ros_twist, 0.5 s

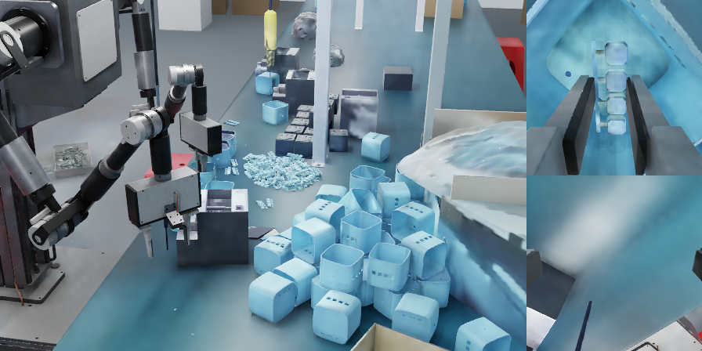R 394 -412 112, 1 3 -100, -69 -72 -3, 82. L 322 112 52, -1 -1 -100, 74 -67 0, 15. Camera 850 -1698 881, -17 90 -41, 98 19 0

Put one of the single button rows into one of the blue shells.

right_twist: {linear: {x: 0.000, y: 0.000, z: 0.000}, angular: {x: 0.00, y: 0.00, z: 0.00}}
right_gripper: {position: 0.082}
left_twist: {linear: {x: 0.001, y: -0.001, z: -0.052}, angular: {x: 0.00, y: 0.00, z: 0.00}}
left_gripper: {position: 0.011}
